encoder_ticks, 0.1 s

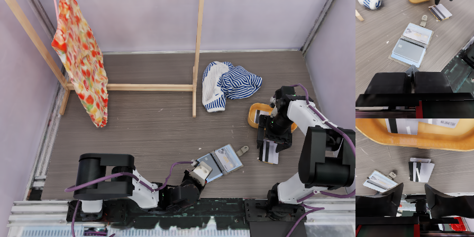R joints -5 88 53 -52 -3 7, 221 -310 55, 4 5 -100, -21 -98 -6, 64. L joints -88 106 30 44 -40 -24, 111 -68 19, 66 -62 -42, -67 -74 5, 0. Camera -172 0 960, 50 2 -87, 0 -100 -3
1986,3054,2648,1455,2017,2129,64,1050,3257,2394,2543,1596,1771,0

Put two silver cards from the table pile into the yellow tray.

1966,3059,2628,1463,2037,2127,65,1049,3259,2390,2510,1609,1770,0
